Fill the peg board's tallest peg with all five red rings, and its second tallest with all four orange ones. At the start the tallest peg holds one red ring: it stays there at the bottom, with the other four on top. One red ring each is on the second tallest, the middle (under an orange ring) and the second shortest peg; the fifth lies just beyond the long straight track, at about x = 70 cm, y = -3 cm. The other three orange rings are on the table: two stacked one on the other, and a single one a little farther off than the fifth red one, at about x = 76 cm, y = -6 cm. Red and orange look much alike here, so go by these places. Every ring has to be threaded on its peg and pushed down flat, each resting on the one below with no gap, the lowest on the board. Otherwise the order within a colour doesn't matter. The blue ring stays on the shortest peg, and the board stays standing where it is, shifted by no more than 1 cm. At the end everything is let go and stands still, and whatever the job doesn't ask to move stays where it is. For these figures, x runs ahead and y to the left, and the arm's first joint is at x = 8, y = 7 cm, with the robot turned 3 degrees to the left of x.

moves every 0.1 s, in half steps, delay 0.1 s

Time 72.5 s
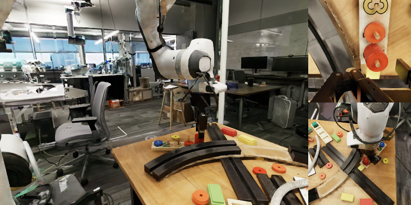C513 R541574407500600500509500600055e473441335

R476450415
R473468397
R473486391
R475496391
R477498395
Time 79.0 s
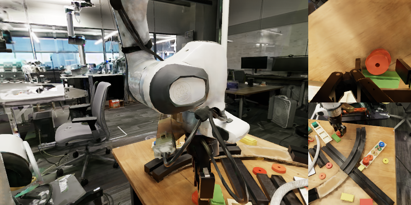C513 R524584340500600500508500600055e464427310

hold
hold
hold
hold
hold
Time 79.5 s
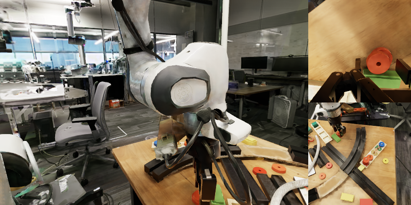C513 R525585340500600500508500600055e465427311

R498498500500500500469
R498498500500500500469
R498498500500502500472
R498498500500502500482
R496484498500502500489
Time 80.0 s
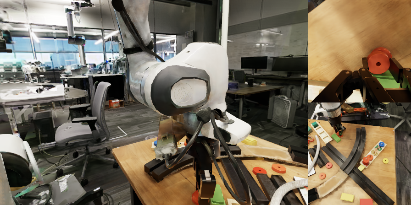C513 R525585340500600500508500600035e465427310

R494470498500502500489
R492438496500500500489
R490412494
R489392513
R488384533
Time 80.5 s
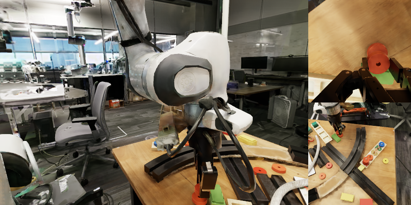C513 R526576341500600500507500600035e460425306

R491414559
R494446578
R498478588
R499498566
R503508568494504502490
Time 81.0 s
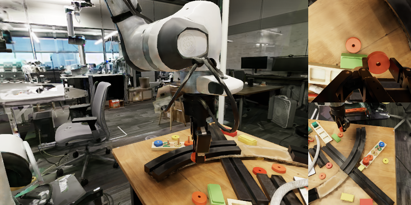C513 R525564355501600502507498600035e452423302

R508512574494504504490
R510512586496504504490
R508510572496504504490
R508512576496504504490
R508512580496504504490
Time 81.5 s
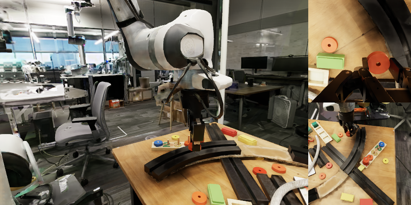C513 R526565367502600502506498600035e456424308

R509510592496504504490
R508510572496504504490
R508512576494504504490
R510512580494506504490
R511512592494506504490
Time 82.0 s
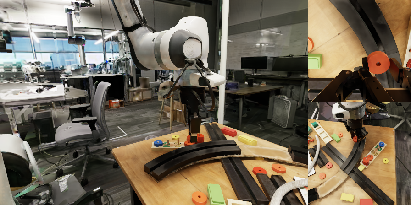C513 R528565381501600502506498600035e460427315

R508512574496504504490
R508514576496504502490
R510514576496504502490
R510512578494504502490
R507510562494504504490
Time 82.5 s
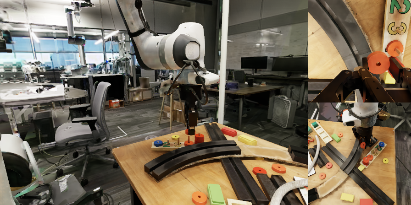C513 R529565397501600502507497600035e464431323

R507512554494504502490
R508514546494504502490
R506514540494504502490
R503520530494504502490
R503526520494504502490
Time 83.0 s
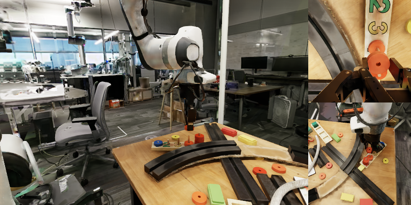C513 R530566406501600502507498600035e466434329

R502528510494504502490
R500524506494504502490
R500524504496504502490
R500522502
R498524502
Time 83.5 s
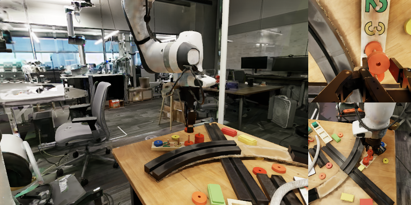C513 R530569407500600501507499600035e468436331

R500522502
R500518504
R502514506
R502510506
R502508506
